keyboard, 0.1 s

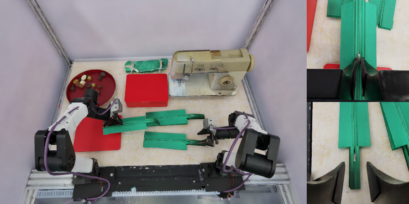R 208 883 319, -90 44 8, 9 0 100, 41. L -182 847 393, 82 57 5, 11 -7 -99, 8. Camera 954, -2 86 51, 100 2 0

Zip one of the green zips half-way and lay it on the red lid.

R> d1 f2 z2 L> a14 f1 w5 q1 x8
